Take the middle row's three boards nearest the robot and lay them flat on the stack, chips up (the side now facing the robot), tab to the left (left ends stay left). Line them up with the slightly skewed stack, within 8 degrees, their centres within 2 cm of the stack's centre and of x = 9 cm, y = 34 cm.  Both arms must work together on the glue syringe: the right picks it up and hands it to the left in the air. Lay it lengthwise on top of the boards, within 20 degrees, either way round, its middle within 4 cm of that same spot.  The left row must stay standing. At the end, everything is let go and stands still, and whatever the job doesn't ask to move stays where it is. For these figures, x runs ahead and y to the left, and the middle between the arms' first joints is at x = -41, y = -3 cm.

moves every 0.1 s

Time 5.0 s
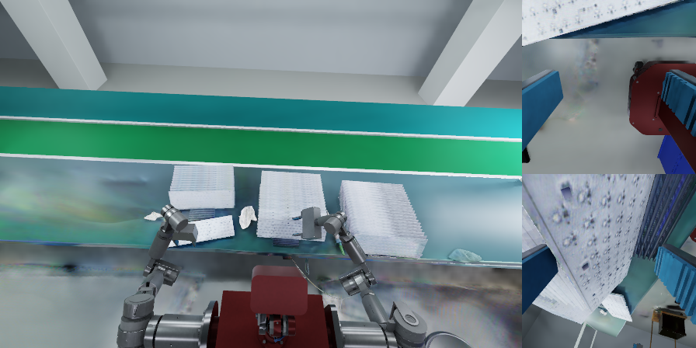C550 R559770385451582529495531405075e621737312 L425765357500600503600501497074e408736317

R500502492
R500498491497499500478
R500495491493499500478
R500497491492500500466e491494507
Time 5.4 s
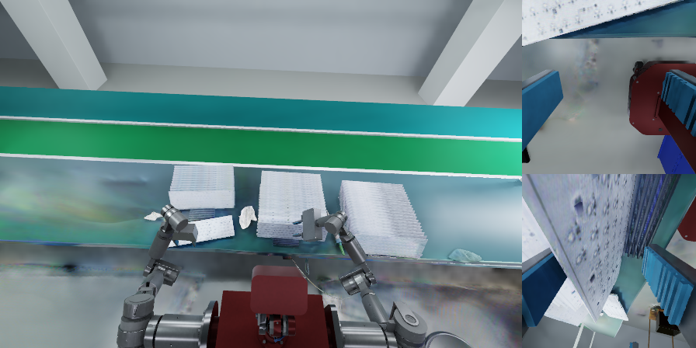C550 R560770382452584525496526403055e621737313 L425765357500600503600501497074e408736317

R499498492492500500471e490495506
R499502490491500500473
R500505488491500500480
R500502493496500500485
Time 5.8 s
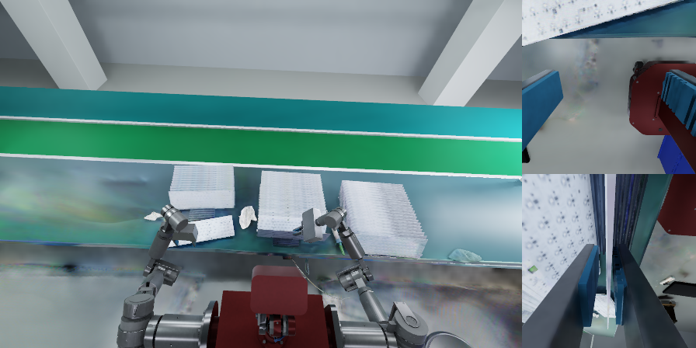C550 R559771377452586513495513401011e618735315 L425765357500600503600501497074e408736317

R500500499499500500490
hold
hold
hold
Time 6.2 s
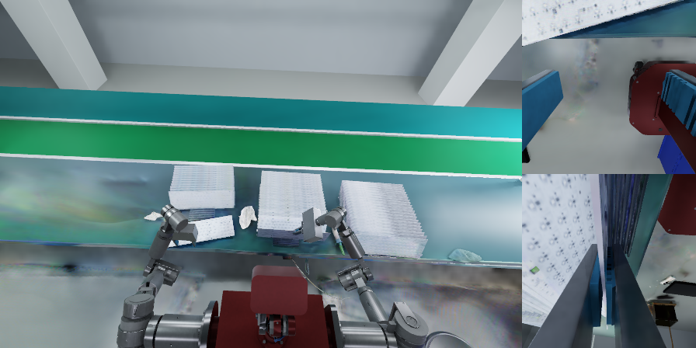C550 R560771377452587513495512401003e618734315 L425765357500600503600501497074e408736317

R499487499
R500474498
R500464497
R500458497
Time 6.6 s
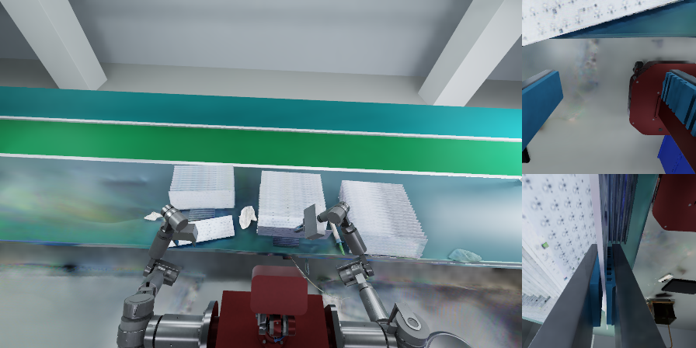C550 R560762376452587512495511401003e618730318 L425765357500600503600501497074e408736317

R499475499
R500494500
hold
hold
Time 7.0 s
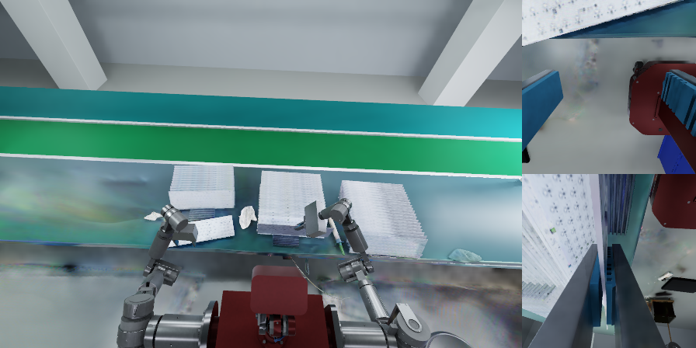C550 R560755376452587512495511401003e617728320 L425765357500600503600501497074e408736317

hold
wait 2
R491503494498500504498e498506497
R470510478490501513498e492518489
R446515458479503524498e484532478
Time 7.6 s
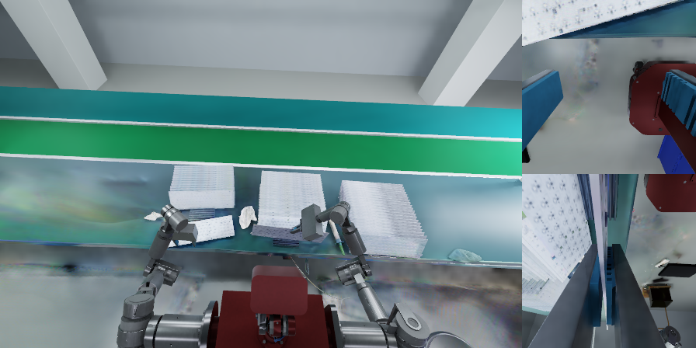C550 R550757369439579505492500400003e614733316 L425765357500600503600501497074e408736317

R432512443470506532499e478542466
R430501438463508537499e474546455
R438488443459510538499e472543448
R453480456457512536499e473536444
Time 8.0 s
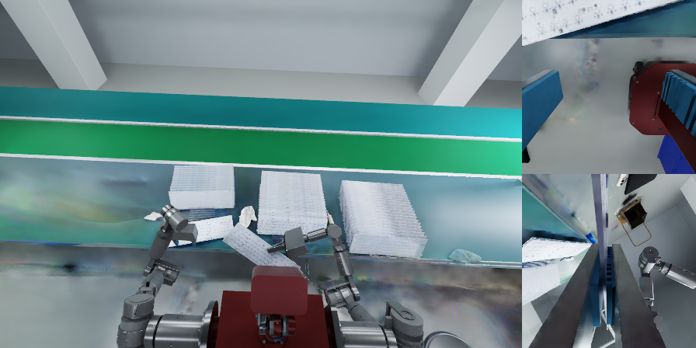C550 R521755346406530485495443418003e604750298 L425765357500600503600501497074e408736317

R470478471460512532499e476527446
R484483484469510524499e481518456
R493491493481506514499e488509473
R498497498493502505499e495503490
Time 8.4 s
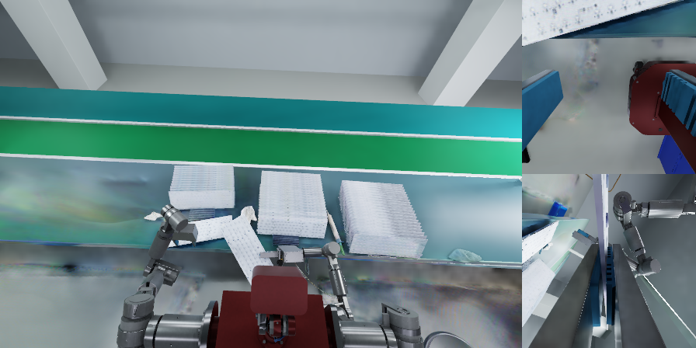C550 R514750340400495492508417445003e596758283 L425765357500600503600501497074e408736317

hold
hold
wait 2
L505503498499502497500e502503498
L521510492497507490500e507509494
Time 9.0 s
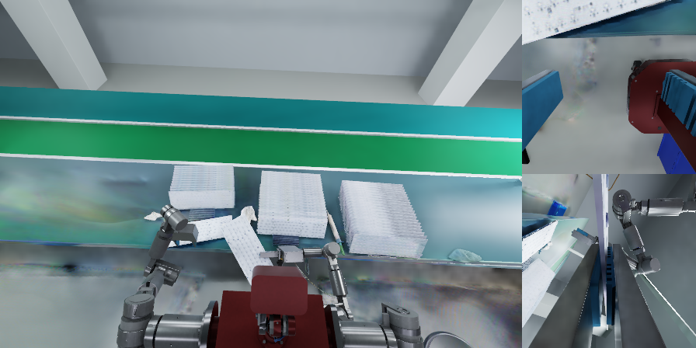C550 R514750340400495493509417446003e596758282 L428766356504600501600496494074e410737316

L541516484495513480500e515518488
L558516477495518470500e523524482
L570511472497519462500e529528476
L575502470501518457500e533529470
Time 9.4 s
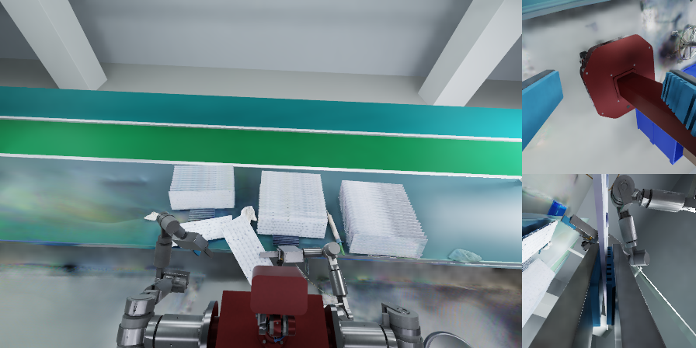C550 R514750340400494493509417446003e596758282 L454772345548587488581451469074e419747308

L572491471505514454500e535527466
L563479474508509454500e537523463
L549472481511503457500e536518464
L535470488513497461500e533513465
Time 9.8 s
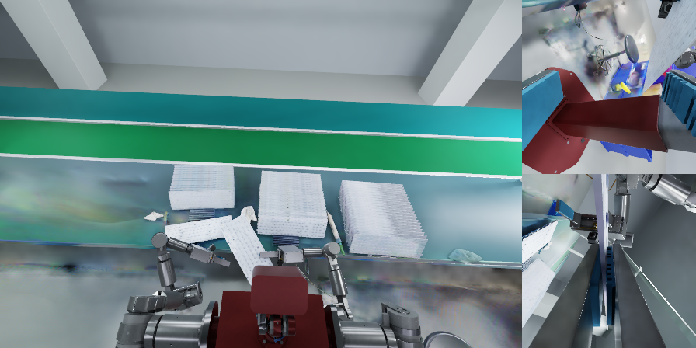C550 R514750340400494493509417446003e596758282 L478762335591540488530418452074e434756293

L521472493511493469500e529509470
L511478496508492478500e522505477
L504488498505495487500e513502486
L501496500502498495500e504501495
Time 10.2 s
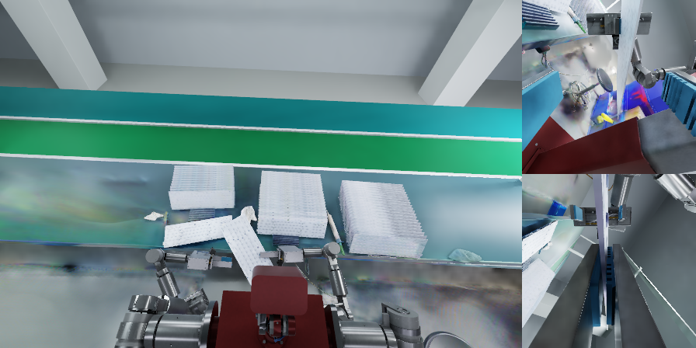C550 R514750340400494493509417446003e596758282 L483755333599513498510417445074e442759284

hold
hold
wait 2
L511489508
L521479516
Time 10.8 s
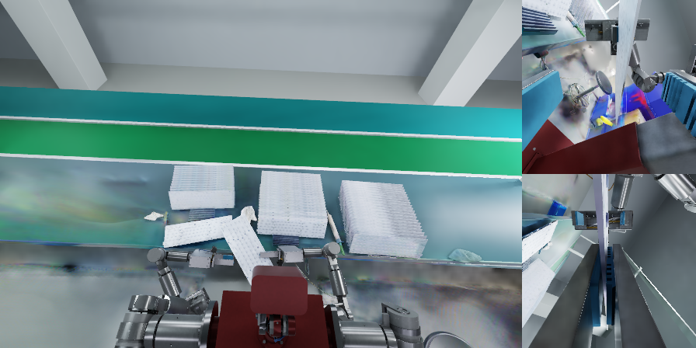C550 R514750340400494493509417446003e596758282 L486752335599512499509417445074e443758285

L519481514501500500461e499498507
L514486510500500500461e491502502
L507494504500501500460
L501499501500500500461
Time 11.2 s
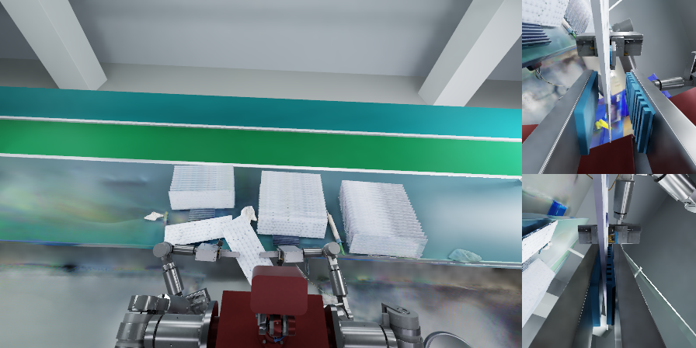C550 R514749340400494492509417446003e596758282 L491747339599512499509417445011e443758287

L499500500500500500480
hold
hold
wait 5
R500500500500500500520
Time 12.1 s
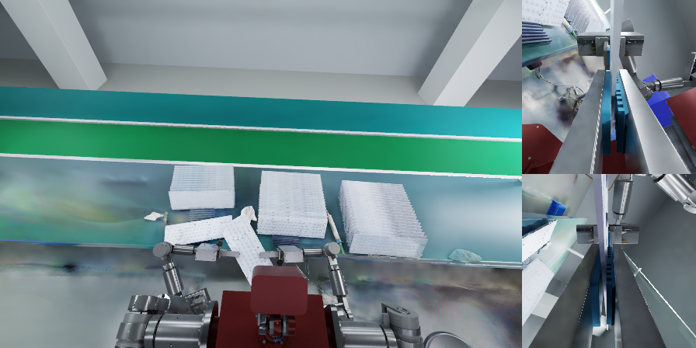C550 R514749339400494492509417445003e596758282 L491747339599512499509417445003e443758287

R500500500500500500520
R506493505501500500535
R513487510500500500529e521499511
R521480516500500500507e528497517
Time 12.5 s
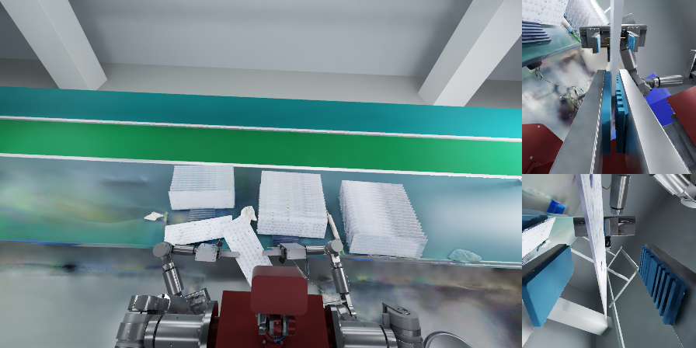C550 R517746342400494493509416446050e599757285 L491747339599512498509417444003e443758287

R527475520
R515484512
R503497502
hold
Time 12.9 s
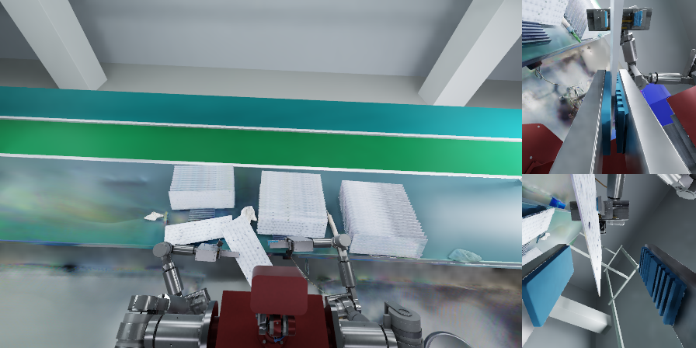C550 R524739347400494493509417446050e605756290 L491747339599512498509417445003e443758287

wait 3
L497501508497496500498e501500499
L486506528488485499498e501501496
L469514550478472498498e501502491
L448523564472461495498e502503488
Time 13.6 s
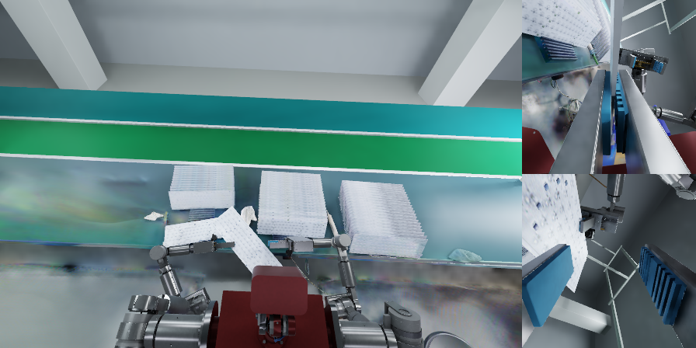C550 R524739347400494493509417445050e605756290 L485750351597512519518408464003e443758286

L425533565469455492498e503503486
L405541556469452490498e503502487
L395542539473452490498e504502487
L399539520479458491498e503502488
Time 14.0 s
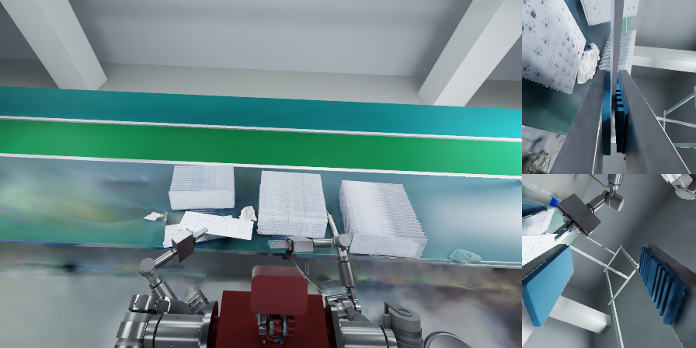C550 R524739347400494493509417445050e605756290 L446766377565523573510403522003e444759280

L417531506486467493498e502501491
L449519498492480496498e502501494
L482507498497493498498e501500498
L497501500
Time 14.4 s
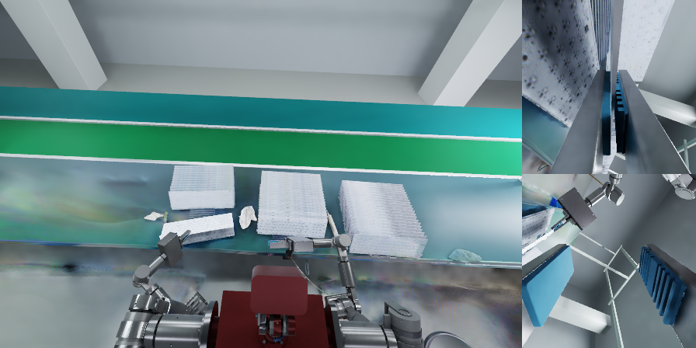C550 R524739347400494493509417445050e605756290 L423775378540531586493407537003e444760277

hold
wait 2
L500506500
L499512499
L498514499
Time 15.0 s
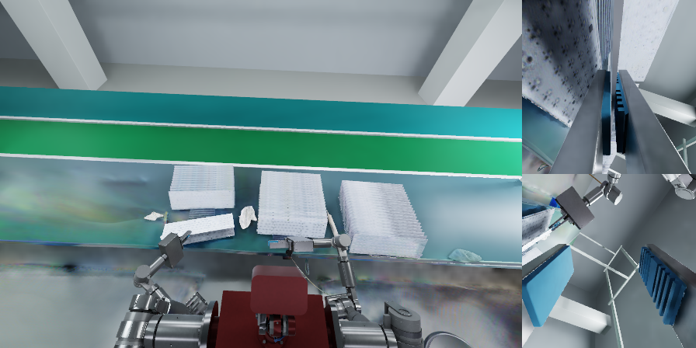C550 R524739347400494493509417445050e605756290 L423778379541531586492407537003e444760276

L498514499501500499498
L499510499e493503488
L500504499500500500540e494503490
L500501499500500500540
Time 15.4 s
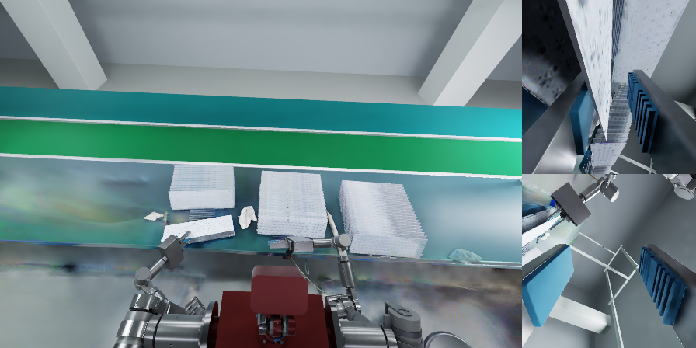C550 R524739347400494493509417445050e605756290 L422781378540530586492407536032e442761273

L500500500500500500527
L500500500500500500508
hold
hold
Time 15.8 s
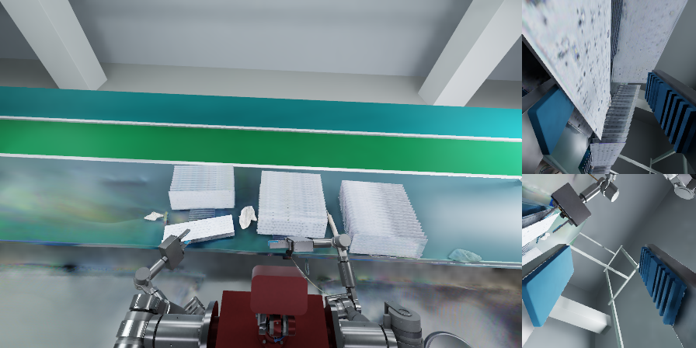C550 R524739347400494493509417445050e605756290 L422781378540529587492407536050e442761273

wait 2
L501501494
L503500489
L503500488
L503500489e499502484
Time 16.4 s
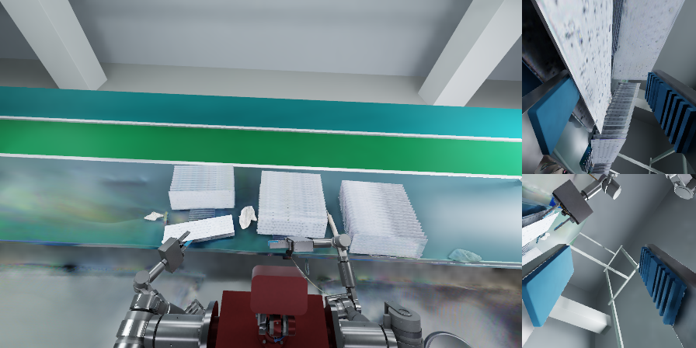C550 R524739347400494493509417445050e605756290 L423780375540529587491407535050e443761271

L502501490e498502483
L502501491
L502500492
L503487488507500502500
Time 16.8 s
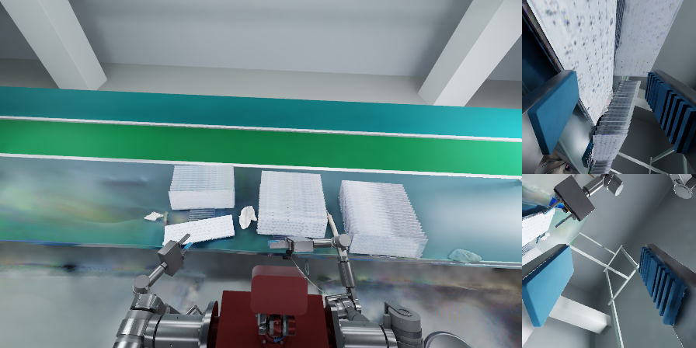C550 R524739347400494493509417445050e605756290 L424780371540529587492407535050e443761266

L504474484515500504500e505499472
L502484490510500502500e501499479
L500498496
hold
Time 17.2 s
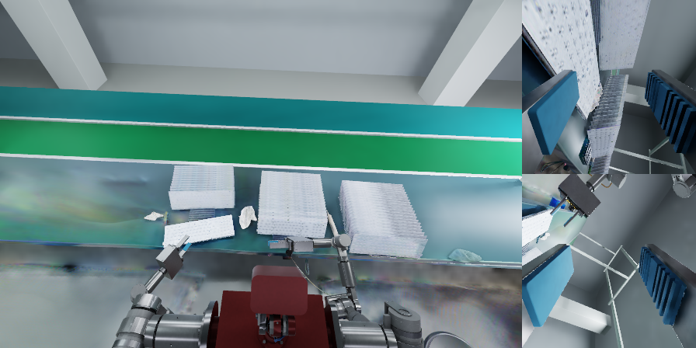C550 R524739347400494493509417445050e605755291 L424774367540518590494403522050e444761258

hold
hold
R499505502504500497500e501498503
R498518509515499488500e506493514
R502534521529498477500e511484528
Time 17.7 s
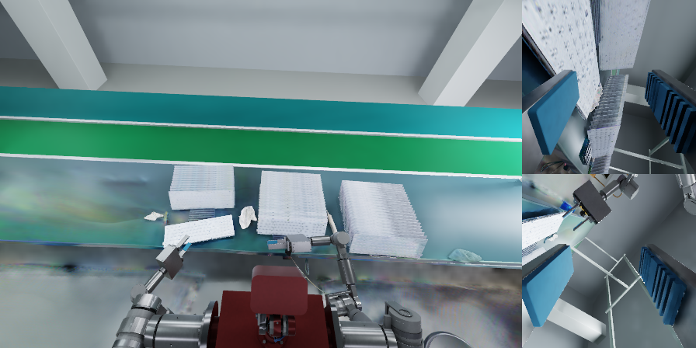C550 R523745349401508492500426432050e607753295 L424774367540518590494403522050e444761258

R513544536539496469500e515476537
R529546552545494463500e518469541
R548537566547493459500e518464541
R562522574544492459500e517461536
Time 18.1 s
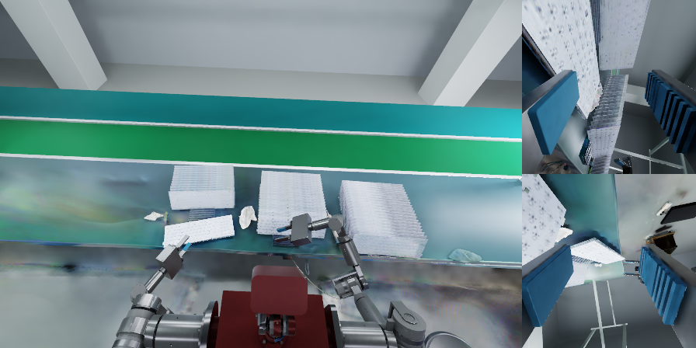C550 R539763373423564507483492402050e614740310 L424774367540518590494403522050e444761258

R566506571537493462500e515463530
R558494558528495470500e512471521
R537492536517497482500e507481512
R514496513506499493500e503493504
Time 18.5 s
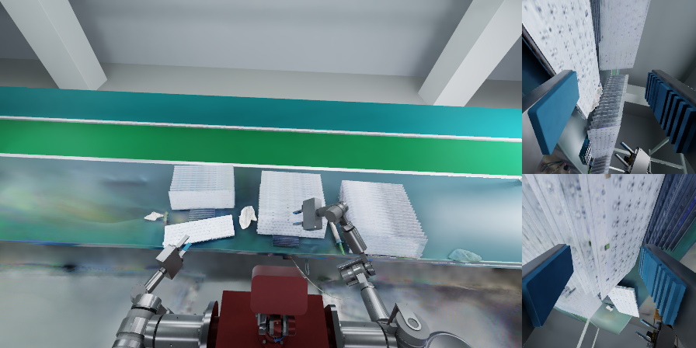C550 R560762393451582529494531405050e619729319 L424774367540518590494403522050e444761258

R502499502
hold
hold
hold
R500506500
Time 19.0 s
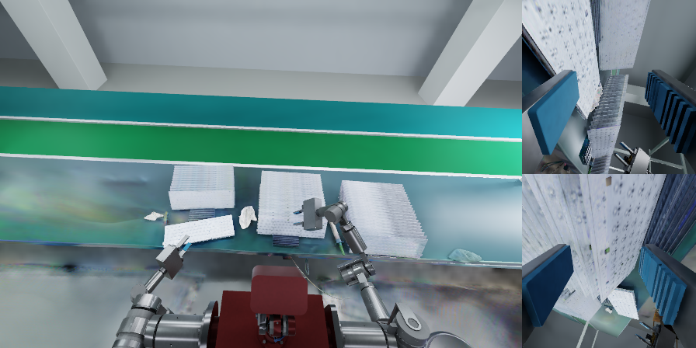C550 R560762393452583529495531405050e619729319 L424774367540518590494403522050e444761258

R500512500
R500513500
R499512500
R500511500
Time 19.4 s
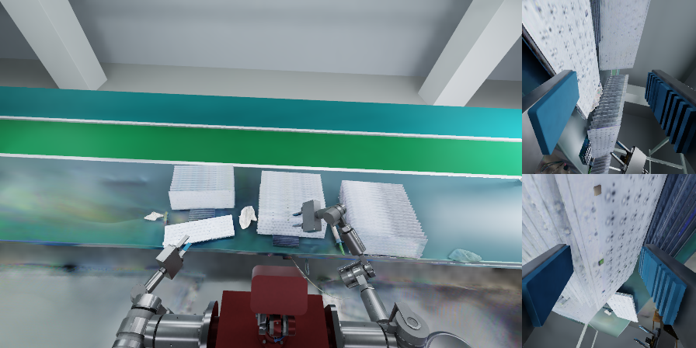C550 R560767393452583529495531405050e619731318 L424774367540518590494403522050e444761258

R500506496
R500502492
R500499489497500500485e495504498
R500498488493500500485e492499502
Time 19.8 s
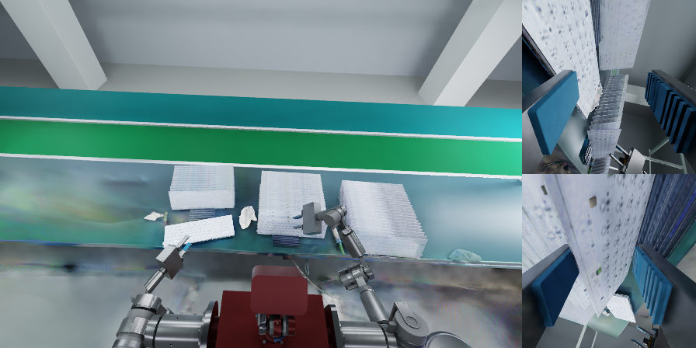C550 R561769390452584527495528404039e618733316 L424774367540518590494403522050e444761258

R498499487492500500477
R499500487492500500480
R500502488492500501484
R500504488493500501489
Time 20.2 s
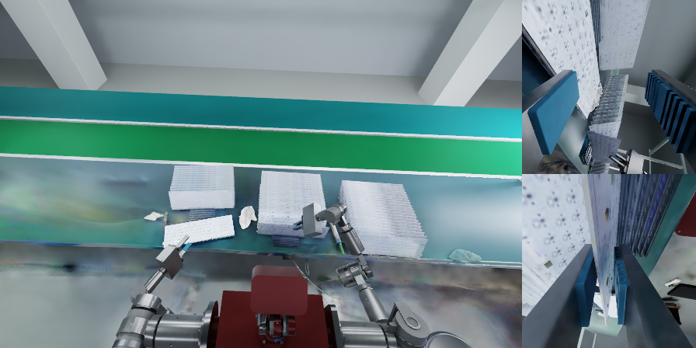C550 R560770384451586516494516401011e617732318 L424774367540518590494403522050e444761258

R499503489495500500500
R499501495498500500491
R500500499499500500492
hold
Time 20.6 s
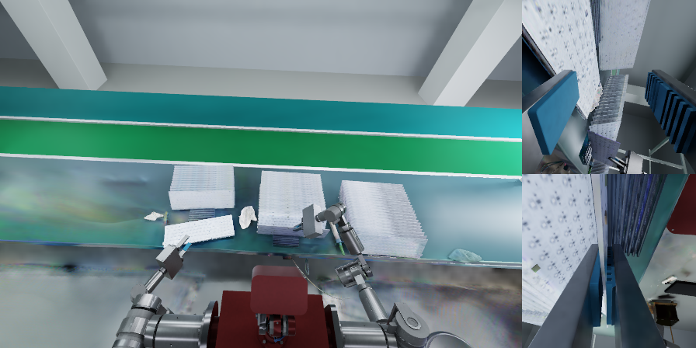C550 R560770382451586513494512401003e617731318 L424774367540518590494403522050e444761258

hold
hold
R500487499
R500475498
R499464493
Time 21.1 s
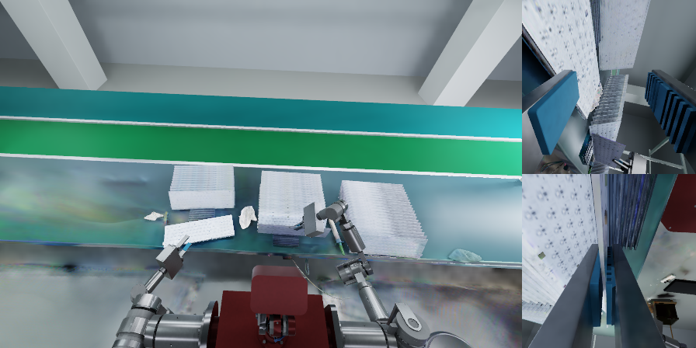C550 R560763381452587512494511401003e617729320 L424774367540518590494403522050e444761258

R500458489
R500475494
R500495500e494500501
Re494503499
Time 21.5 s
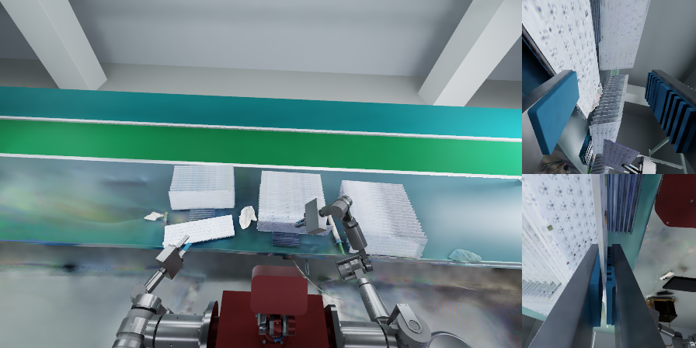C550 R560754379451586513494511401003e616726322 L424774367540518590494403522050e444761258

hold
hold
hold
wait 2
R491503493498500503498e498506497
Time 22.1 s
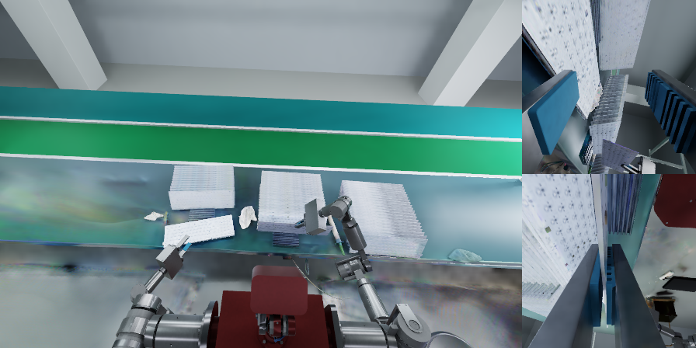C550 R559754378451586512494511401003e615728320 L424774367540518590494403522050e444761258

R469512476490501513498e493519489
R445518456479503524498e486534477
R431515440470505532498e480544465
R428502434464508537498e476548454
